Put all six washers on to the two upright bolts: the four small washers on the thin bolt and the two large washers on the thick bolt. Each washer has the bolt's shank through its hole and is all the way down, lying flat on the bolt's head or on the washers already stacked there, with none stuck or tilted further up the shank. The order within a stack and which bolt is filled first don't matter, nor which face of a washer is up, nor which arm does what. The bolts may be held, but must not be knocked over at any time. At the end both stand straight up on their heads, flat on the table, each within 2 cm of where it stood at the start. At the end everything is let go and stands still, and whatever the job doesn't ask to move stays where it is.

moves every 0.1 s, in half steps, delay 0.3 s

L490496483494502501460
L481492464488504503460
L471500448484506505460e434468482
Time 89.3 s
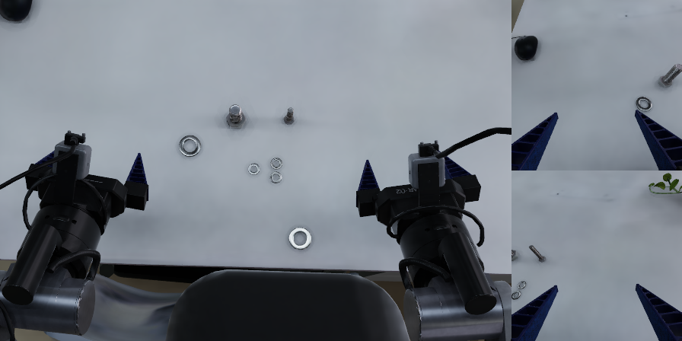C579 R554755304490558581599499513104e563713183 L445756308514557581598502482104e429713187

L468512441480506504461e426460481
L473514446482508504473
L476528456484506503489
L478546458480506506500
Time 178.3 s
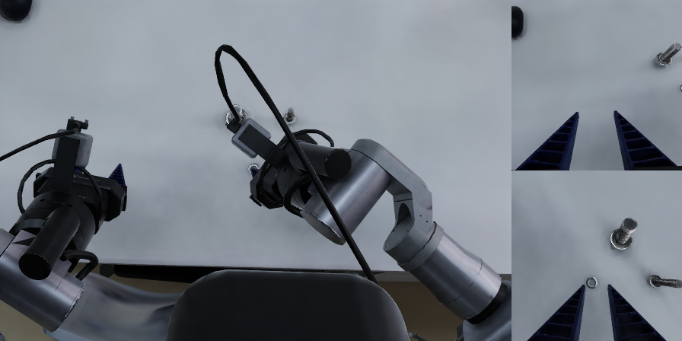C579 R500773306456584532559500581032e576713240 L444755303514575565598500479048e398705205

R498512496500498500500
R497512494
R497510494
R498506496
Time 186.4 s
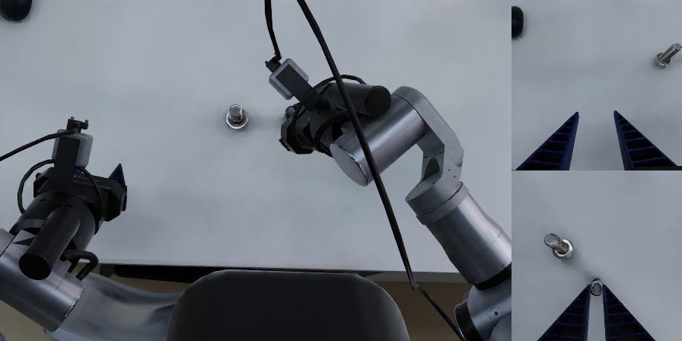C579 R514769326460584537569500573018e577709248 L444755303514575565598500479048e398705205

R500510500
R500516498
R500520498
R500522500
R502524500
R502522498
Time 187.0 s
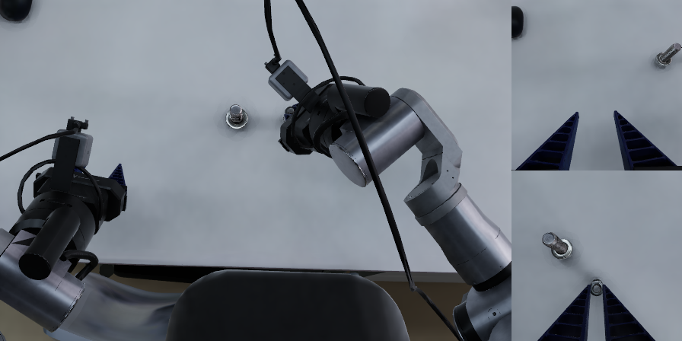C579 R513771326460584537568500573018e576710248 L444755303514575565598500479048e398705205

R502520498
R502516498
R502514500
R500512500500502500515
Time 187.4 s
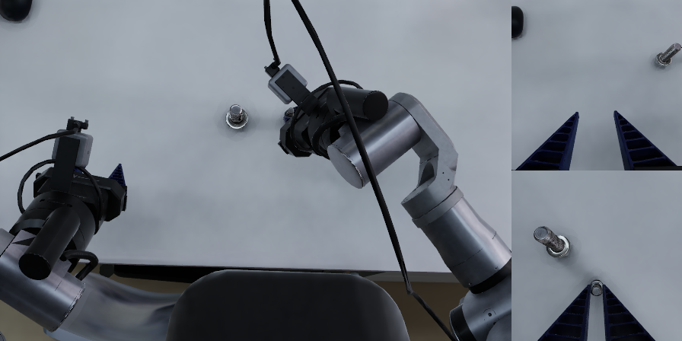C579 R513775326460584537568500573018e575710247 L444755303514575565598500479048e398705205

R500510500500502500515
R502502498500500500510
R502492498
R502474500
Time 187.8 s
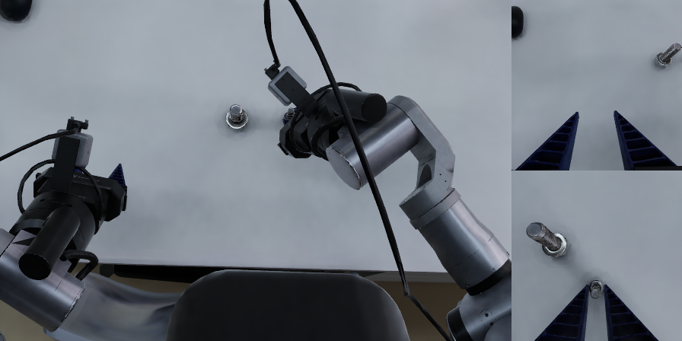C579 R513778326460584538569500573026e575711247 L444755303514575565598500479048e398705205

R502460500
R500442504
R500434504
R513430493
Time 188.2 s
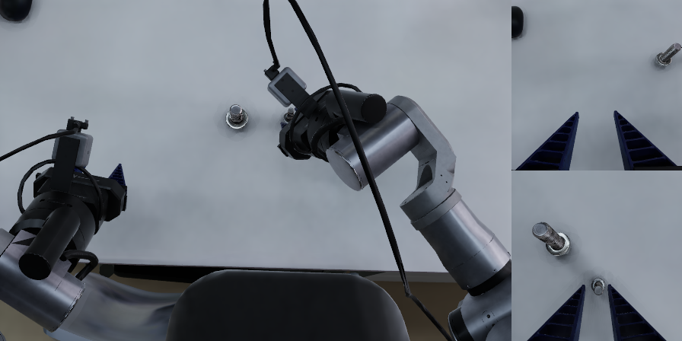C579 R513775325460584537569500573032e576710247 L444755303514575565598500479048e398705205

R526430479
R537444466
R542458460
R544468458
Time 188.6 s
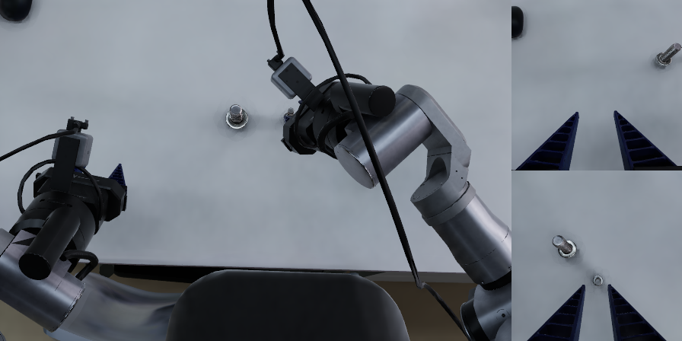C579 R515762324460584537569500573032e579708247 L444755303514575565598500479048e398705205

R528478475
R524492478
R528500473
R528502473
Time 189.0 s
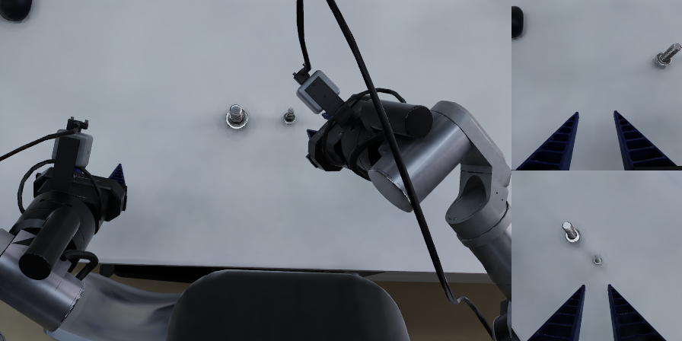C579 R523754316460584538569500573032e588706242 L444755303514575565598500479048e398705205

R522502480
R519502484
R515500487e504504484
R511498489e501504486
